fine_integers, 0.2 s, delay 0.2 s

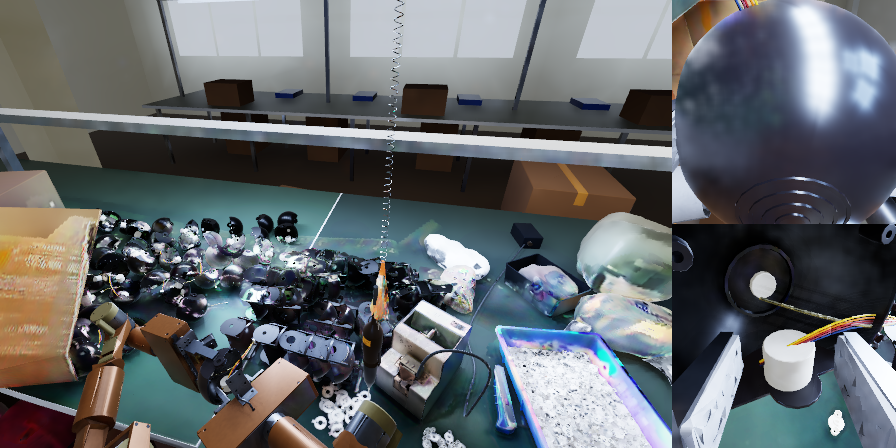R 578 195 186, 64 67 -38, 74 -66 8, 31. L 611 228 185, -42 -89 17, 5 17 98, 66. Base. Camera 248 -1 713, 86 2 -52, 2 -100 -1
57813,19467,18609,-20932,-10031,-14567,3119,61056,22786,18535,13683,-3237,-3416,6583,0,0,0

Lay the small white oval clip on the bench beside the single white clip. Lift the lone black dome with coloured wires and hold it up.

58748,20581,18032,-21238,-9560,-14872,3202,61069,22774,18517,13692,-3248,-3401,6148,0,0,0
